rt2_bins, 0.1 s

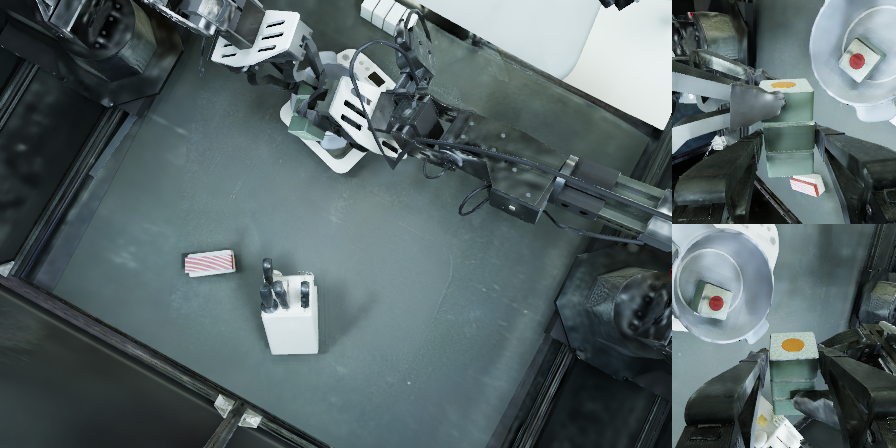R -36 -110 192, -13 65 -74, -13 73 67, 37. L -6 -87 187, 0 -76 -65, -16 64 -75, 36. Camera 152 27 778, -8 -4 -100, -47 88 0

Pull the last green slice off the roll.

0 126 128 128 128 128 128 255 128 128 128 128 128 128 255
